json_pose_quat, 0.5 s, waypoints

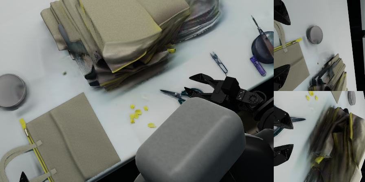R 242 -216 51, 70 43 -58, 53 -85 0, 37. L 270 439 213, 75 -33 -58, -39 -92 2, 92. Camera 160 56 1106, 14 -8 -99, -50 -87 0
{"right": {"position": [0.242, -0.216, 0.051], "rotation": [0.125, -0.854, -0.243, -0.443], "gripper": 0.037}, "left": {"position": [0.270, 0.439, 0.213], "rotation": [0.101, 0.872, -0.171, 0.448], "gripper": 0.092}}

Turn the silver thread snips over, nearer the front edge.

{"right": {"position": [0.229, -0.358, 0.037], "rotation": [0.038, -0.832, -0.059, -0.550], "gripper": 0.038}}
